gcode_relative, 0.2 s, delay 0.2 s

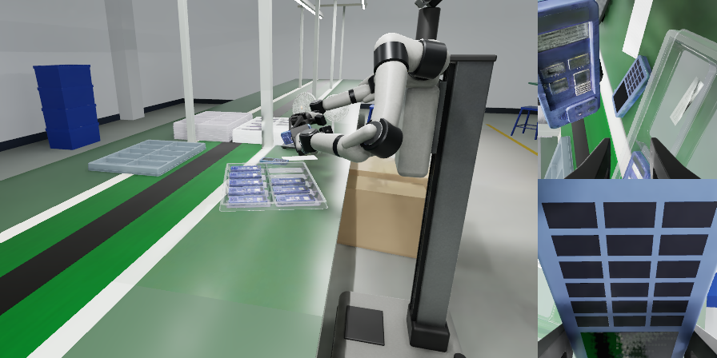R 425 -190 161, 23 89 -38, 36 28 89, 54. L 374 -84 151, 24 -90 -37, -40 25 -88, 20. Camera 130 1278 477, 25 -91 -32, -96 -26 0

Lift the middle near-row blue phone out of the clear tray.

T1 G91 G1 X15.1 Y-16.8 Z-4.1 A-7.6 B-1.2 C1.4 S13.5
T2 G91 G1 X-0.5 Y7.6 Z-8.8 A7.8 B-0.3 C-0.4 S21.2
